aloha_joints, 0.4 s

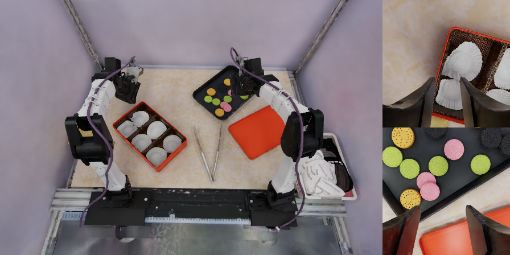R joints 15 108 90 -30 3 1, 479 -184 150, 63 14 -76, 22 -98 1, 60. L joints 4 101 86 -45 13 28, 420 319 151, 49 -18 -86, -44 -90 -6, 33. Camera -149 42 932, 48 0 -88, 2 -100 1
[0.074, 1.769, 1.501, -0.786, 0.221, 0.493, 0.38, 0.270, 1.892, 1.575, -0.526, 0.049, 0.012, 0.71]

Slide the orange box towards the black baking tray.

[0.156, 1.943, 1.649, -1.037, 0.262, 0.847, 0.38, 0.261, 1.903, 1.609, -0.485, 0.020, -0.008, 0.70]
